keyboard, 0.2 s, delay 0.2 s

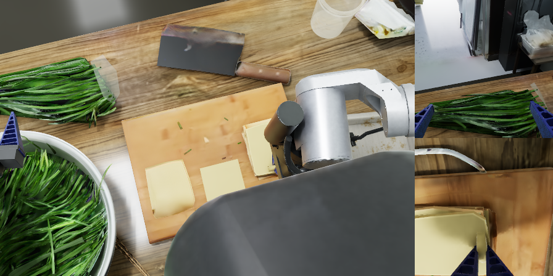R 138 850 170, 0 100 0, 21 0 -98, 10. L -366 671 213, -1 29 96, 100 -4 3, 103. Camera 900, 0 97 26, 100 0 0

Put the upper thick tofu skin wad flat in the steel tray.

R> r12 w1 x8
